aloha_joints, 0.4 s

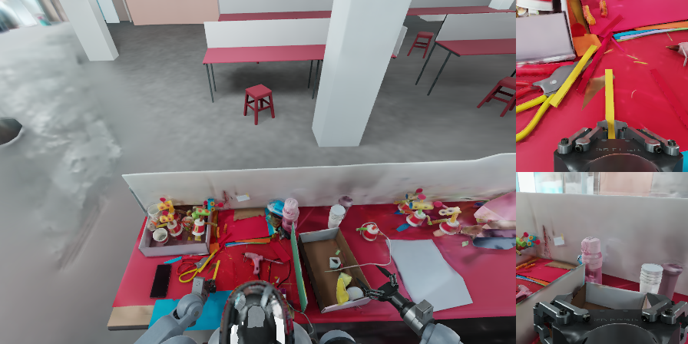R joints -95 70 100 118 27 -27 -75, 301 -438 281, 86 40 -31, 43 -90 4, 102. L joints 79 -36 -11 -126 -66 35 -37, 388 232 12, 63 -11 -77, -18 -98 0, 11. Camera -71 -9 1245, 71 0 -71, -3 -100 -2
[1.386, -0.620, -0.199, -2.204, -1.151, 0.603, -0.639, 0.11, -1.654, 1.214, 1.745, 2.059, 0.463, -0.475, -1.317, 0.99]

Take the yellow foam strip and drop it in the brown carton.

[1.210, -0.410, -0.201, -2.311, -1.300, 0.723, -0.492, 0.00, -1.709, 0.951, 1.522, 2.140, 0.484, -0.490, -1.226, 0.75]
